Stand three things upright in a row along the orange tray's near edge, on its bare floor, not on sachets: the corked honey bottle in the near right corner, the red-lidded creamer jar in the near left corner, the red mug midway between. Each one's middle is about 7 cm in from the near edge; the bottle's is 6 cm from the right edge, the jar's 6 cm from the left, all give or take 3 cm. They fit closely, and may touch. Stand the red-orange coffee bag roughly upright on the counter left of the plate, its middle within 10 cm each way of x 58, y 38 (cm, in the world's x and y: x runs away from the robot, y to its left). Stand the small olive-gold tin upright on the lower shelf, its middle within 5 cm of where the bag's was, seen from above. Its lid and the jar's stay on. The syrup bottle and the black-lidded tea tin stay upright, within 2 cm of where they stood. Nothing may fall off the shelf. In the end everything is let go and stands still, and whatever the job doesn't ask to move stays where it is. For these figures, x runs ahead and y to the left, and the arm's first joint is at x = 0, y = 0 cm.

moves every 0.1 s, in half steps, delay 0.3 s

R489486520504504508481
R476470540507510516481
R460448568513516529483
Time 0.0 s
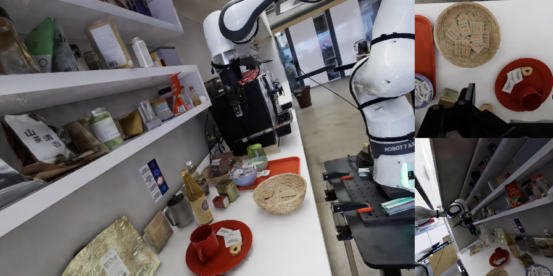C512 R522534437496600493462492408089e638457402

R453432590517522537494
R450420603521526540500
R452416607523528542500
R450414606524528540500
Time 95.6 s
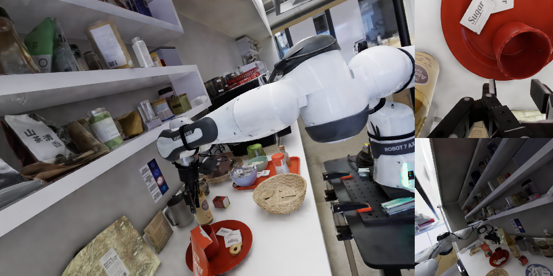C512 R448599429479597490483486402046e554522359

R503502503
R503500503
hold
hold
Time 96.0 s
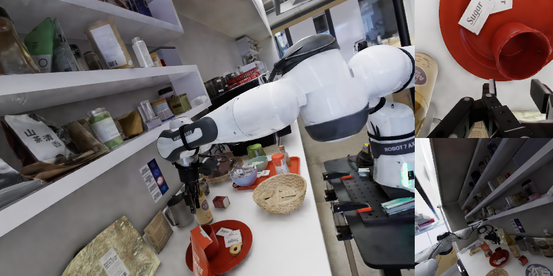C512 R449600428479597490483486403046e554522359

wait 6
R503530500
R504560498
R504578498
R501594498
R497600500
R495592503e487530510
R492576507e486520514
R489560504
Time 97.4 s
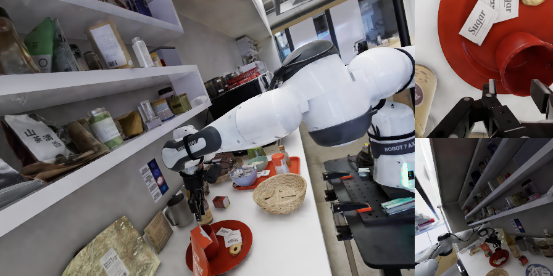C512 R450610428481598490482487402046e554524359

R483534502495500506460
R480516502495500506460
R479508501495500506460
R480506502495500506467
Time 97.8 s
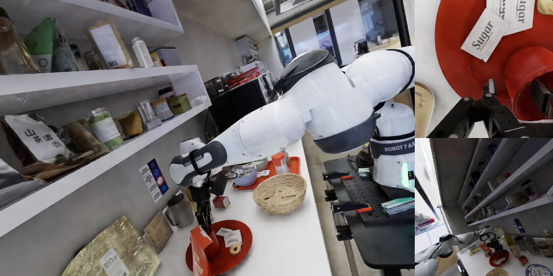C512 R452622428482598492482489402045e554528359

R480506502495500506477
R482506503496500505486
R489508504496498502494
R492508504497498500494
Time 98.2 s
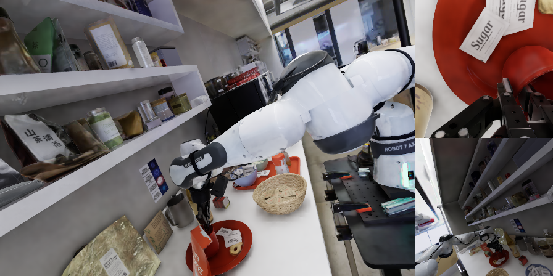C512 R451622428481598492482488402011e553528359

R494508501497500500494
R500508497
R501506496
R502506494
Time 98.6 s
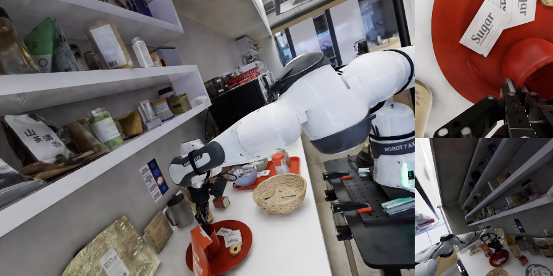C512 R450622429479597491483487402007e552528361

R502506494
R502474494
R502442494
R504398495
R505354497
R509342495
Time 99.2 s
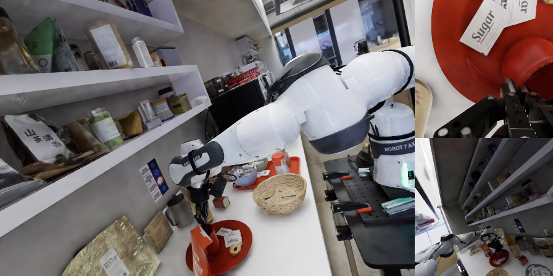C512 R449622429479597490483486403007e552528361

R513348490
R520386488495504496494
R524422489495506496494
R526452490497506495494
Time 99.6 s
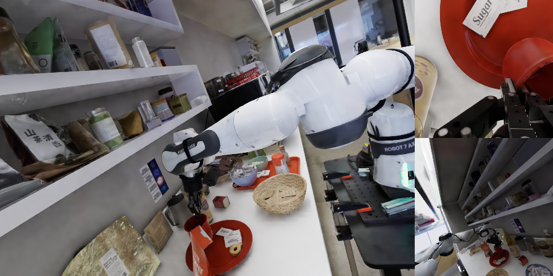C512 R447608430478597491485488402007e553525361

R528468491497506495494
R526472490499506494494
R526470490499506494494
R523470490499506494494
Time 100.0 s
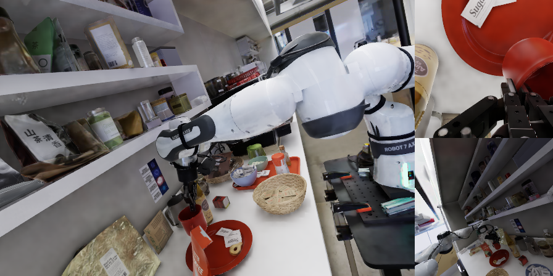C512 R446599429477597490486486402007e554520361

R523470490498506496494
R519472492497506497494
R513476493
R508484496
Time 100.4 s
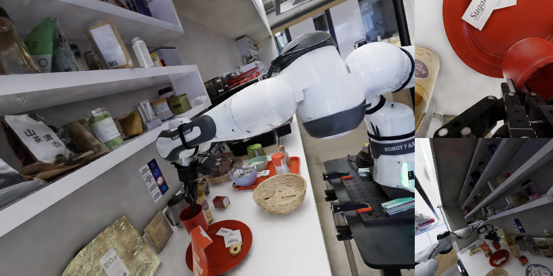C512 R448599429478597491485487402007e554519360

R503494497
hold
R497504500
R497506500
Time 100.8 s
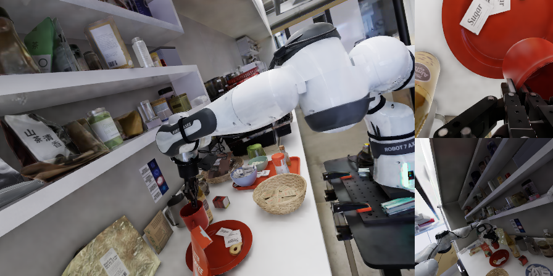C512 R450595428479597490483486403007e556517359

R497506500
R497506500
R497506500
R496506502
R496504502
R497502503
R496502505
R496502505
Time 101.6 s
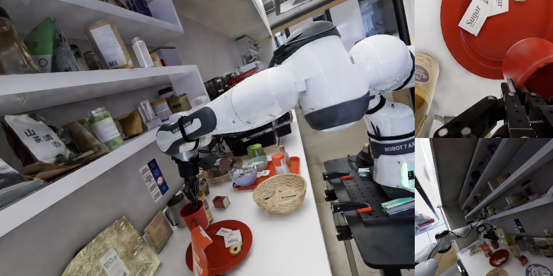C512 R450595428479597489482485403007e556516359

R496502505
R495500503
R495500503
R495500503
R496498505
R496498505
R497498503
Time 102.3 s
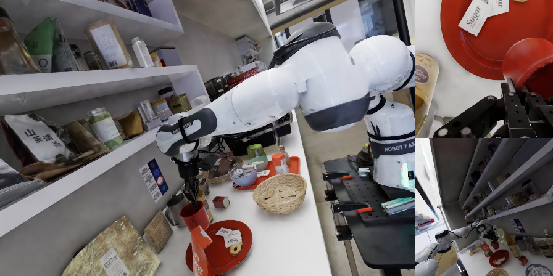C512 R450596428479597490483486403007e556516359

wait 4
R522494520500510500494
R545492539500520500494
R561488552500526500494
R576486559500530500494
R583486557500532500494
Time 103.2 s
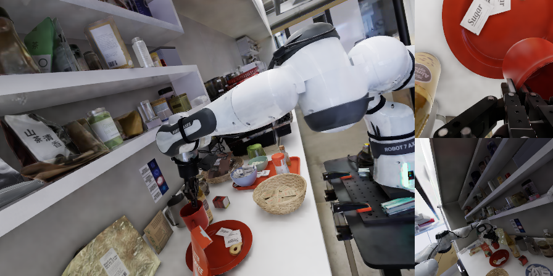C512 R450596429479597490480486403007e556516360

R585484551500534500494
R588484551499534502494
R589484549499534502494
R588482551499534502494
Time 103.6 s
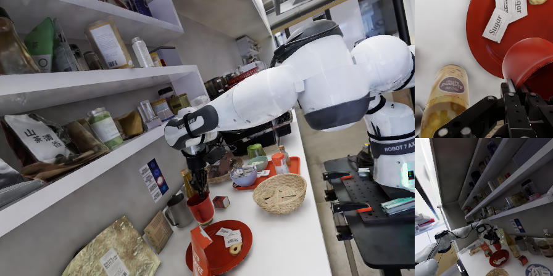C512 R459594440478597494466487407007e556516359

R588482551499534502494
R588482551499534502494
R586482549499534502494
R586482549499534502494
